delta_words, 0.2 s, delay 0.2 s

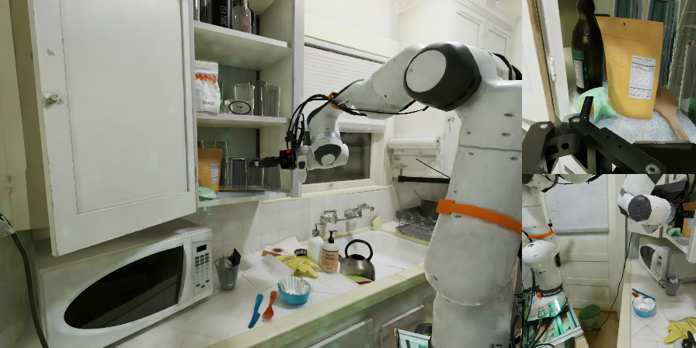R -41 55 933, -99 11 11, 10 -1 99, 88. Camera 541, 0 10 100, 100 0 0

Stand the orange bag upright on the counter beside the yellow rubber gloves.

R left 12 down 5 away 12 tipnear 1 cw 3 open 1
